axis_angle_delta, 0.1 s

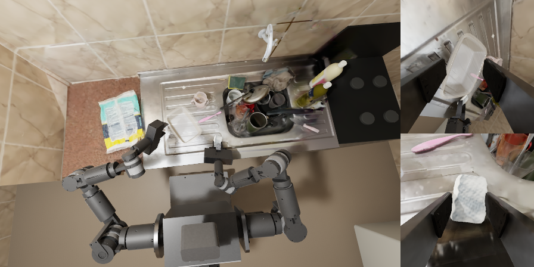R 402 -138 25, 68 -11 -72, -16 -99 0, 42. L 494 160 164, 52 -32 -79, 67 -41 61, 51. Camera 263 -20 1090, 20 -2 -98, -9 -100 0

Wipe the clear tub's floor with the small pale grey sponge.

right position: 0.2 0.2 3.7; rotation: 0.00 0.18 0.98 5.7; gripper: 3.2
left position: 0.1 -0.1 -0.3; gripper: 0.8
